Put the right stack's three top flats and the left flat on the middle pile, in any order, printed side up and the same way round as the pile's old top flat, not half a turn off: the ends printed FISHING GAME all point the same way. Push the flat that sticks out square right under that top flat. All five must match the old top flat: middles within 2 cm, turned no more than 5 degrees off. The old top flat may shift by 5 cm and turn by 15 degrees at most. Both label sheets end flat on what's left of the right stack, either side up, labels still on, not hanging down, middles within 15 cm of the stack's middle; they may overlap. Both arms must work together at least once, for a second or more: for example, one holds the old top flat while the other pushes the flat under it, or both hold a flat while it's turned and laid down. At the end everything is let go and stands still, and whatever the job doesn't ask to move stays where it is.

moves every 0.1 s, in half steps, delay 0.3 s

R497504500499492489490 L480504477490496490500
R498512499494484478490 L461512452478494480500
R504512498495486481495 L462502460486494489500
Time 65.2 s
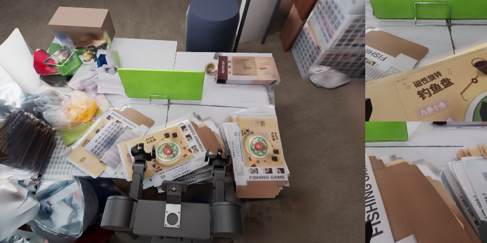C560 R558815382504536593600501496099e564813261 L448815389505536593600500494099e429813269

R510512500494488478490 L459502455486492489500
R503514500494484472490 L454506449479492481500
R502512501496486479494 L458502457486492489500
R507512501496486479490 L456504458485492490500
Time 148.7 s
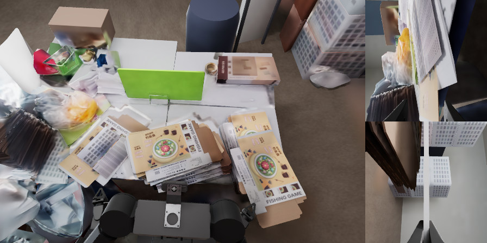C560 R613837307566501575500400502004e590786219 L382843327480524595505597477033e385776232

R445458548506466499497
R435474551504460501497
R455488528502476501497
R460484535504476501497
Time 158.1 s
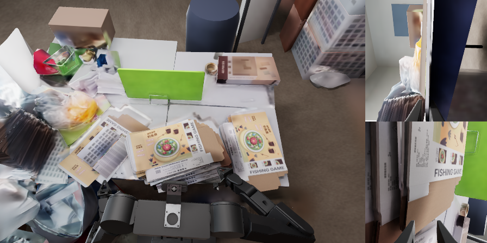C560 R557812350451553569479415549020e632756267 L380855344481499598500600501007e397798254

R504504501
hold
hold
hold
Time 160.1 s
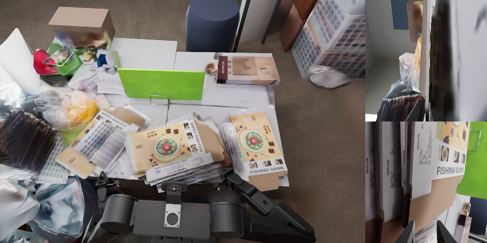C560 R558813350452554569478416550020e632755267 L376850357476499597501600501007e394797260

L505360509510504503493
L509354515512506501493
L537384508512514501493
L563412501512520501493
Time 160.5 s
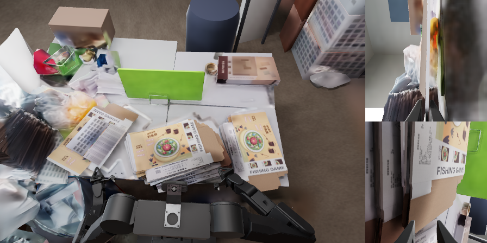C560 R558813350452554569478416550020e632755267 L370836359470502595501600498007e386789255

L556450496507516501493
L560468491506516499493
L564480486503518502493
L578480488504522501493
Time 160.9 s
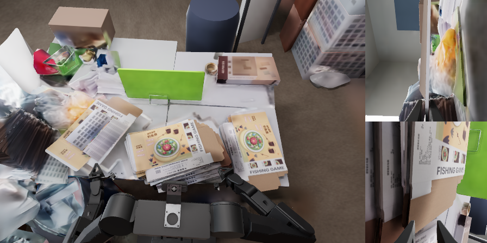C560 R558813350452554569478416550020e632755267 L376820360478499597500600501007e379780250

L553478493506514499493
L552480492504514498493
L561480487506516499493
L581480484506522499493
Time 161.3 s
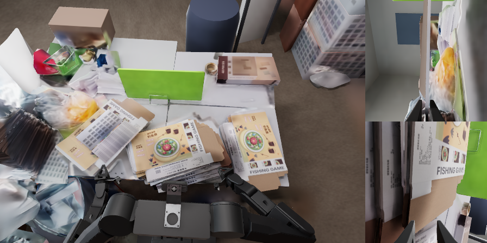C560 R558813350452554569478416550020e632755267 L387819357487499599500600501007e379779247

L556480490504514498493
L554484489504512498493
L564484486504516498493
L580486482504520495493
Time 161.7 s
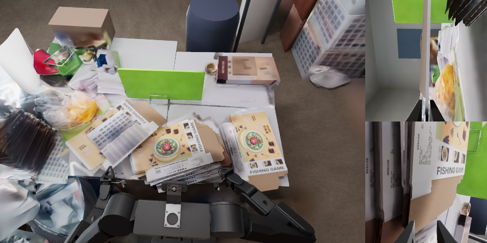C560 R558813350452554569478416550020e632755267 L398818355498499600499600501007e379778246

L557486486505514497493
L553486488505512497493
L561486487504514498493
L579486483502520497493
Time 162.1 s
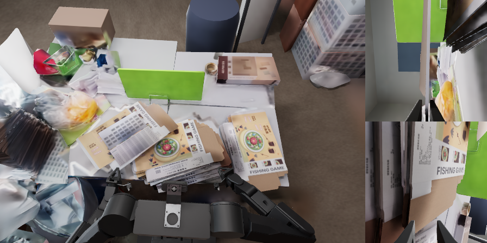C560 R558813350452554569478416550020e632755267 L411818352510499599499600501007e380779246

L557484489504514495493
L554484489505512497493e516514492
L563488488505514497493e519518492
L578488485505518494493
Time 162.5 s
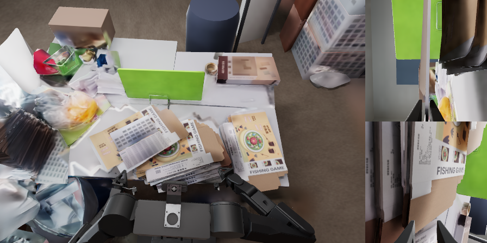C560 R558813350452554569478416550020e632755267 L422820349521501598499600499007e381780245

L553482493505512497493
L552480498507512498493
L564480496507514498493
L575482492507516495493
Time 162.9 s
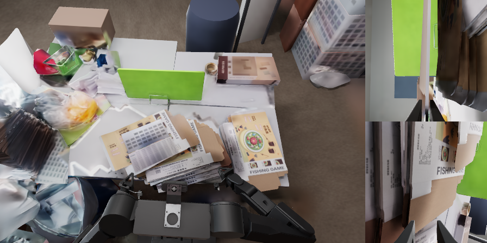C560 R558813350452554569478416550020e632755267 L432821346529501596499600499007e383782244

L556480493508512493493
L542478498507510495493
L537480501507508498493
L540480501507508495493
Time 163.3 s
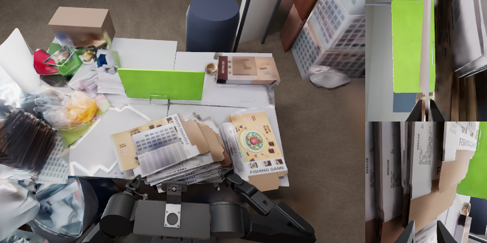C560 R558813350452554569478416550020e632755267 L444823343540502592499600498007e385785245

L538478500507508495493
L530478501505506497493
L523478503505504497493
L522476504507504495493
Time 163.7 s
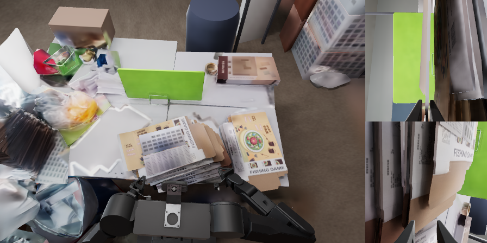C560 R558813350452554569478416550020e632755267 L450823341545501589499600499007e387786246

L525476504508504496493
L523478503508504496493
L523478503507504495493
L516480505505502497493
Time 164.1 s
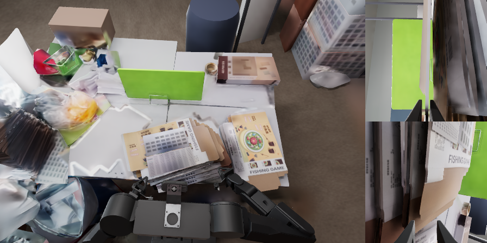C560 R558813350452554569478416550020e632755267 L454823341548502588499600499007e388787247

L509480507505502497493
L508478506505500497493
L505476507507500495493
L505476507507500495493
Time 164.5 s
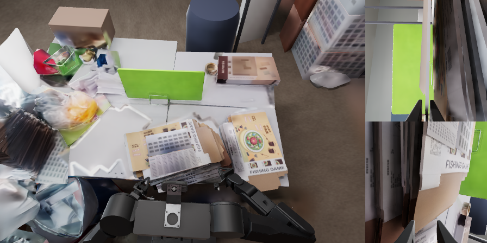C560 R558813350452554569478416550020e632755267 L456824340550502587499600499007e388788247

L505478507505500497493
L503484505
L503488502
L502494501
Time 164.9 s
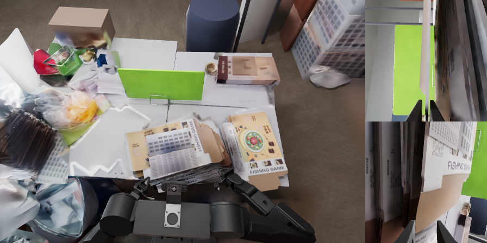C560 R558813350452554569478416550020e632755267 L457823340550500586500600500007e388788247

L502496501
hold
hold
hold
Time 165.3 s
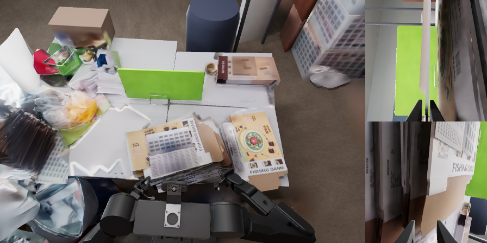C560 R558813350452554569478416550020e632755267 L457821340550499586501600501007e388788247

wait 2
L500504497499498502493
L498506496495496503493
L501508493495496503493
L499508489495498503493
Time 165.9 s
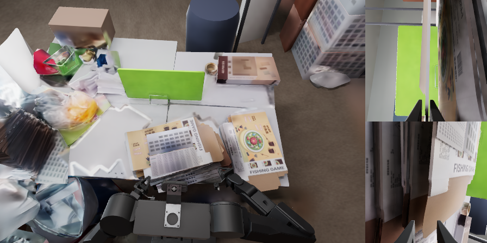C560 R558813350452554569478416550020e632755267 L457821341550499586501600501007e388789247

L501504493483498509518
L498500496472500516518
L499486494473502515529
L494492498474502517516
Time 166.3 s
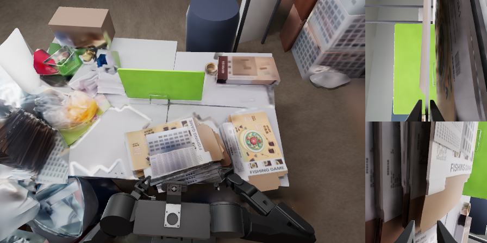C560 R558813350452554569478416550020e632755267 L458822341548504588498600496008e388788247

L497504498472502516515
L497508498472502516508
L496510505472502519510
L498508506474502517507
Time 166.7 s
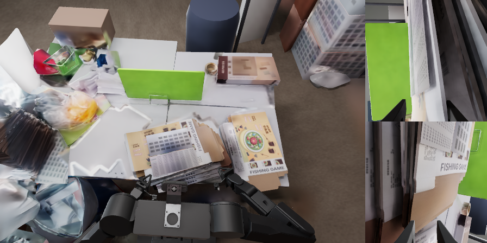C560 R558813350452554569478416550020e632755267 L459822341546525585489597478036e385786248

L485502480487502510500
L472498455
L457514431492502507500
L453520427491502508500
